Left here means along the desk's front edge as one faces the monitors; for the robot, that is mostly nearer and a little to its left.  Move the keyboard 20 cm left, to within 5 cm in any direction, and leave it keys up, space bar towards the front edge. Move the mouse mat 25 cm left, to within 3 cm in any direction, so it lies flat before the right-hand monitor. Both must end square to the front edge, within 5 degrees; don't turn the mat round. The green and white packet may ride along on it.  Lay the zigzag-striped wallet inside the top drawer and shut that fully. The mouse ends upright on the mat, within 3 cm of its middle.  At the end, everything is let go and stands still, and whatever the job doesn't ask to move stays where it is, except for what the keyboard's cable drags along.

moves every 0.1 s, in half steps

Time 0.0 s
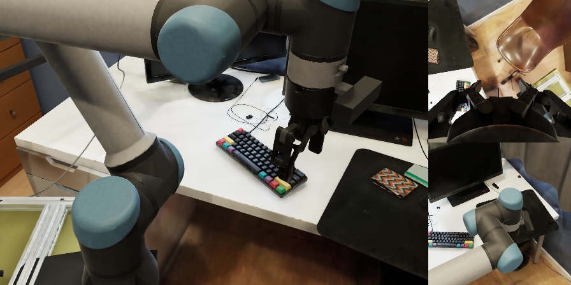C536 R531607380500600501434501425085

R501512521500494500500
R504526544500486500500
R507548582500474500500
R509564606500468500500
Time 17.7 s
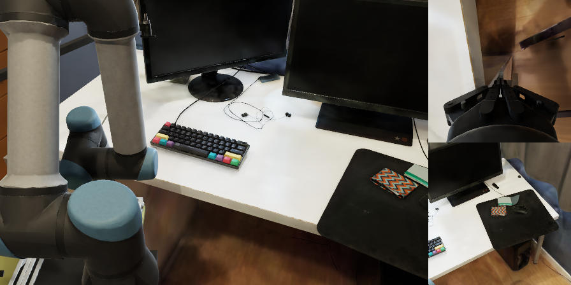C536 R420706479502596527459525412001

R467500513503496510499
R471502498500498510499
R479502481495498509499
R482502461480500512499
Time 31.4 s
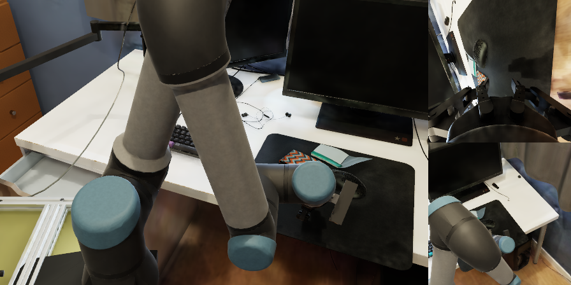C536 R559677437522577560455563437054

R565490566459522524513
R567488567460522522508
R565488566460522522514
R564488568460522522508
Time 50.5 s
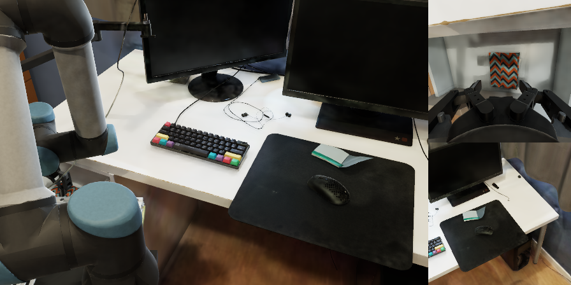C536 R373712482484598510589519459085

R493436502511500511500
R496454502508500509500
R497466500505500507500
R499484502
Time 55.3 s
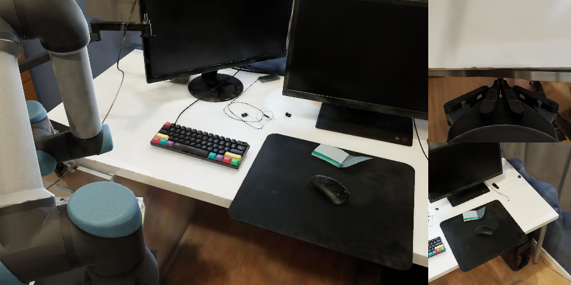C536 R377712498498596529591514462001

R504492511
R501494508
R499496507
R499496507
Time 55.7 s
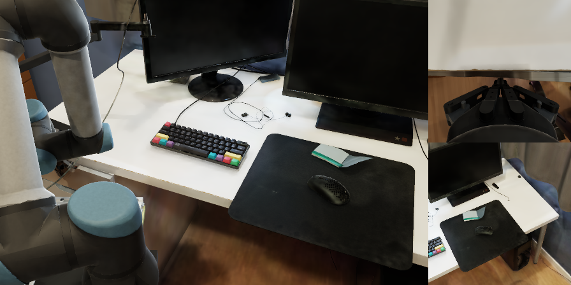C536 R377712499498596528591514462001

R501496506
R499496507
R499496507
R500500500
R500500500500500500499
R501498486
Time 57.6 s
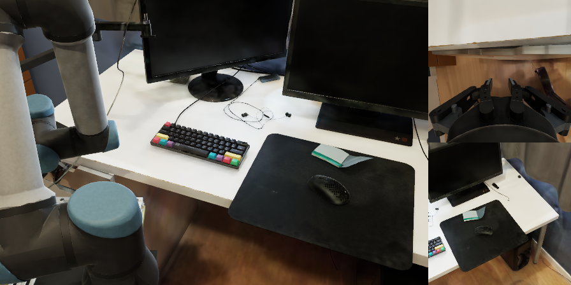C536 R374703485482596519589525462043

R502454481495500503536
R501458486499500502536
R500468487499500502524
R501486493499500502513
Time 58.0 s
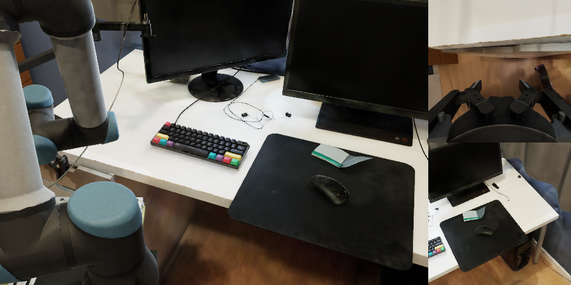C536 R374696483480596518589525462084

R501494496
hold
R500502497
R500502497
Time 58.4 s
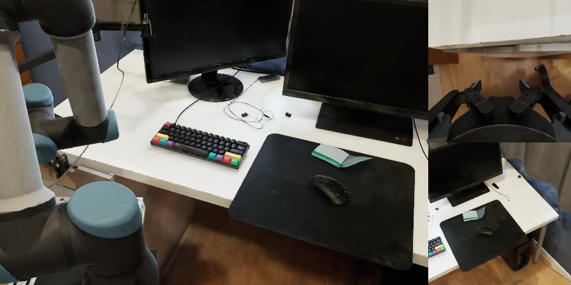C536 R374696483480596518589526462085

R500502497
hold
hold
hold
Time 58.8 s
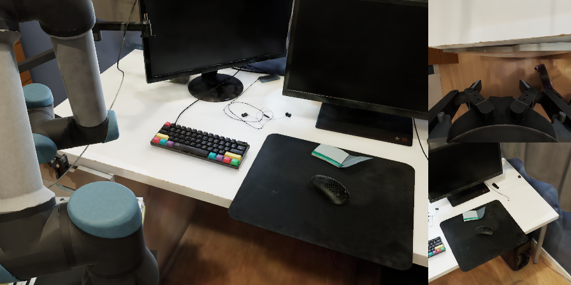C536 R374696483480596518589526462085

hold
hold
hold
hold
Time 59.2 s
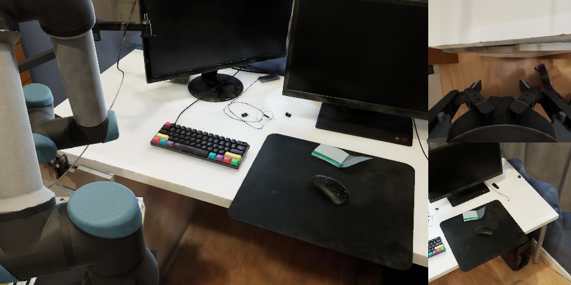C536 R374696482480596518589526462085

done
